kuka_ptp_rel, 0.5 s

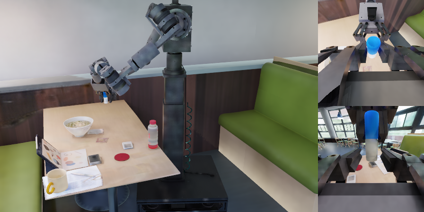R joints 118 -85 -101 -43 -67 -66 68, 500 -3 273, 8 99 -10, 100 -8 1, 44. L joints 41 71 -24 -83 -79 41 36, 502 4 314, -7 -73 -68, -100 10 0, 25. Torso joints 171. Base. Camera 218 1921 934, -4 -94 -34, -100 4 0

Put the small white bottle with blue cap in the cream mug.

R: PTP_REL {A1 -2.10, A2 2.65, A3 0.75, A4 -2.19, A5 0.93, A6 -1.84, A7 0.58}
R: GRIP(45.3)
L: GRIP(18.2)
